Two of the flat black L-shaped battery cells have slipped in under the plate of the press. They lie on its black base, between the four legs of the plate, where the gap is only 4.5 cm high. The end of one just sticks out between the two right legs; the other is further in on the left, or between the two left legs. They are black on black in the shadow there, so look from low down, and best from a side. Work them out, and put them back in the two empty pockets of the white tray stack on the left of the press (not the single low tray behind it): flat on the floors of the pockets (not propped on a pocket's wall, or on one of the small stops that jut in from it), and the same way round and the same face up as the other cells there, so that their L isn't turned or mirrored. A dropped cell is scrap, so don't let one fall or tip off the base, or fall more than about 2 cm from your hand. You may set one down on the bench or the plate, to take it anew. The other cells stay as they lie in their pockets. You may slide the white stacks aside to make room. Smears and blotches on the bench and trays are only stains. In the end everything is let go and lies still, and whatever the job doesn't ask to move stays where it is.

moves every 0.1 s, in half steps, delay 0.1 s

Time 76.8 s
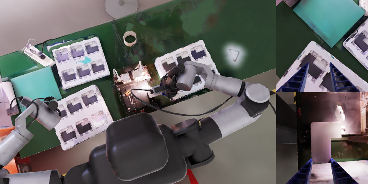C581 R528760291465593488468500595037e605676271 L375745271457588521543500590044e376655204

R433500467499494502490e470570530
R432500469499494502490
R434500470
R433498467502494501490
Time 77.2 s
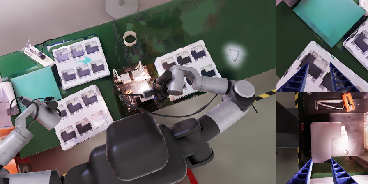C581 R514761285465593487466501594037e599688276 L375745271457588521543500590044e376655204

R461498479
R459500479
R445502476500498500490
R432500465499494502490
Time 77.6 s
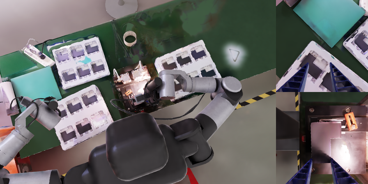C581 R503761280465593486464500593037e590696282 L375745271457588521543500590044e376655204

R462500482
R462500482
R445502476500498500490
R431500467
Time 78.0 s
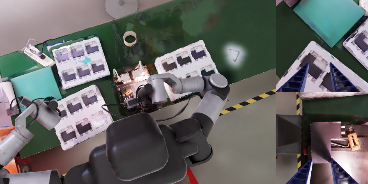C581 R493761275465593486463500593037e579703286 L375745271457588521543500590044e376655204

R461500484
R463500485502496501490
R447502477
R433502467500496500490
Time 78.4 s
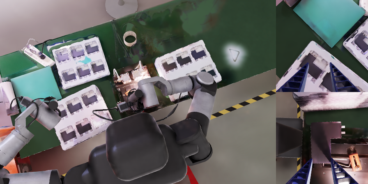C581 R485761271465593486462500592037e569707289 L375745271457588521543500590044e376655204

R462502482
R463502485
R446502478500498500490e438496512
R433500467e426494511
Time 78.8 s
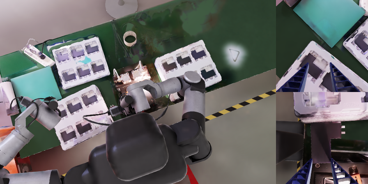C581 R473762265466593485460500592037e555710290 L375745271457588521543500590044e376655204

R461500484
R462502482500496500490
R444502478
R434502470502496501490
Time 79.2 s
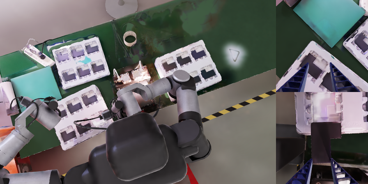C581 R462762260466593484458501591037e543709291 L375745271457588521543500590044e376655204

R463502485
R469504487e465486502
R460506486e460484500
R458506481500496500490
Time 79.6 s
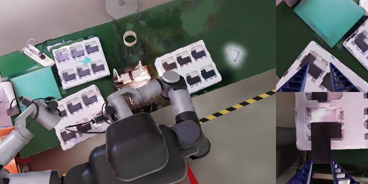C581 R455763257466593484457500590037e534709290 L375745271457588521543500590044e376655204

R467506486
R479502493
R487508495
R491514497
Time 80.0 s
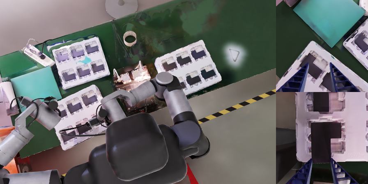C581 R449764254467593484456500590037e527708289 L375745271457588521543500590044e376655204

R491514495e499492504
R492512497e498490506
R493512502
R494512500
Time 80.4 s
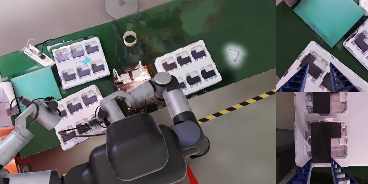C581 R448767254467593484456500590037e526707289 L375745271457588521543500590044e376655204

R492510497
R495508496
R496504499
Re500492506
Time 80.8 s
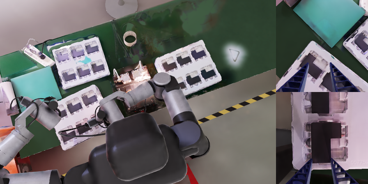C581 R447769253467593484456500590037e526707289 L375745271457588521543500590044e376655204

Re502492507
hold
hold
hold
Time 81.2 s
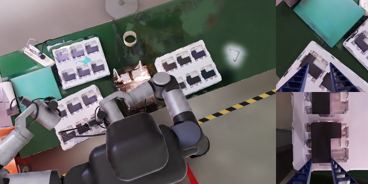C581 R447769253467593484456500590037e526707289 L375745271457588521543500590044e376655204

R499502502
R499504504500504500490
R499508502
R501510498
R501510498
R499510497e500492506
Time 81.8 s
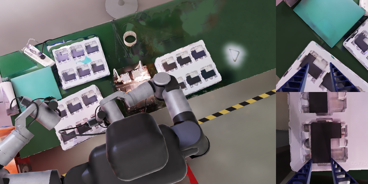C581 R447770254467593485457500590037e526707289 L375745271457588521543500590044e376655204

R499510497e500490506
R500510500
R500508500
R501508498
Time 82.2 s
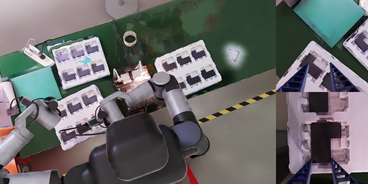C581 R446772254467593484457500590038e526706289 L375745271457588521543500590044e376655204

R501508498
R500500500
hold
hold
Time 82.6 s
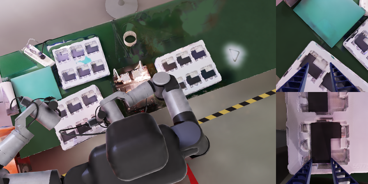C581 R446772254467593484457500590038e526707289 L375745271457588521543500590044e376655204

hold
R500498500500500500514
R500498500500500500507
hold
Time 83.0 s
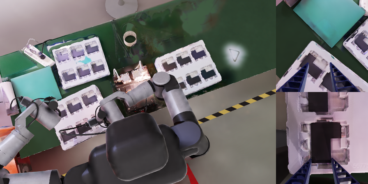C581 R446772254467593484457500590046e526706289 L375745271457588521543500590044e376655204

hold
R500480500
R500460500
R502446505
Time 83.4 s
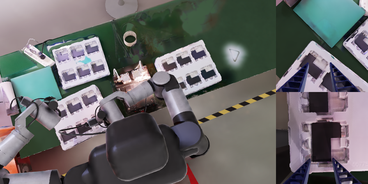C581 R447768254467593484457500590044e526704290 L375745271457588521543500590044e376655204

R509442512
R516434521
R521426525
R513452517e511468517
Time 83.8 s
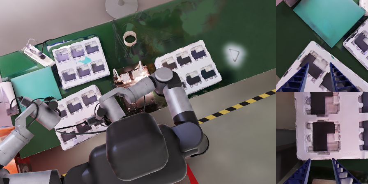C581 R450755257467593484457501590044e527699293 L375745271457588521543500590044e376655204

R502484505
hold
hold
hold
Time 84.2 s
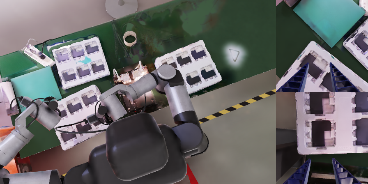C581 R450753258467593484457500591044e528696295 L375745271457588521543500590044e376655204

hold
hold
hold
hold
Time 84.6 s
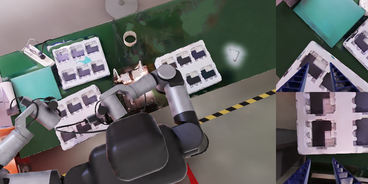C581 R450753258467593484457500590044e528696295 L375745271457588521543500590044e376655204

hold
hold
hold
hold
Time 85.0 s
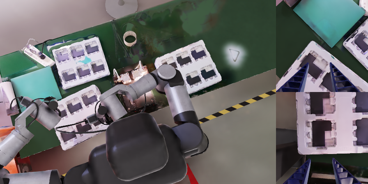C581 R450753258467593484457500590044e528696295 L375745271457588521543500590044e376655204

hold
hold
hold
hold
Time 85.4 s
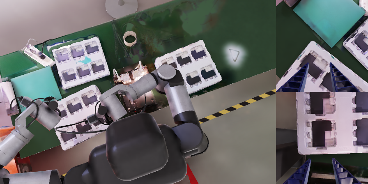C581 R450753258467593484457500590044e528696295 L375745271457588521543500590044e376655204

done
